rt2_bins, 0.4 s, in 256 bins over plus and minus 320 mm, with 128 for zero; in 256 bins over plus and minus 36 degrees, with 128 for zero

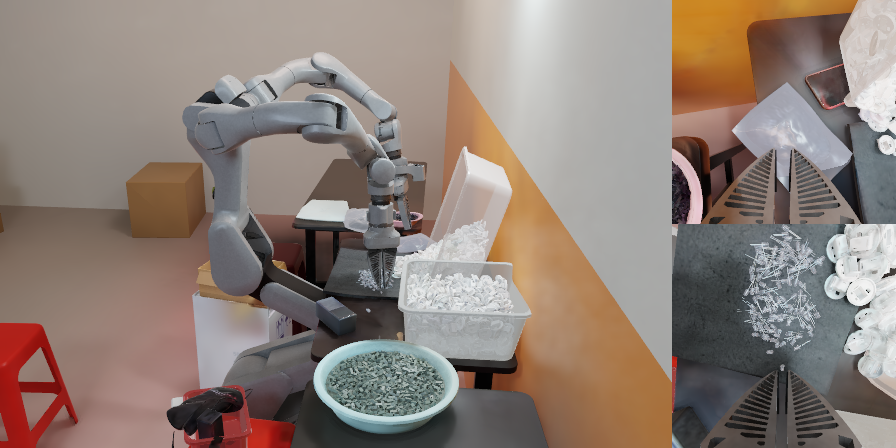R 452 -119 36, 4 -10 -99, 98 21 2, 10. L 525 319 61, 22 -13 -97, -19 -98 9, 18. Camera 492 -1764 819, -10 93 -34, 99 10 0

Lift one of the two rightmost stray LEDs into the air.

0 128 128 126 128 128 128 233 128 128 128 128 128 128 217
